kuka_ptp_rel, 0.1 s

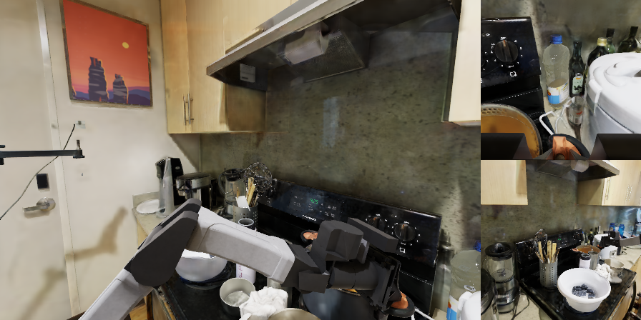R joints -41 131 106 12 -7 -1, 518 -421 172, 81 -54 -23, -56 -83 0, 19. Camera 11 -435 517, 73 67 -12, 67 -74 0

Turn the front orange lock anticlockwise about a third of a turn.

PTP_REL {A1 0.09, A2 -0.30, A3 2.37, A4 -2.87, A5 0.62, A6 -0.05}
GRIP(41.3)
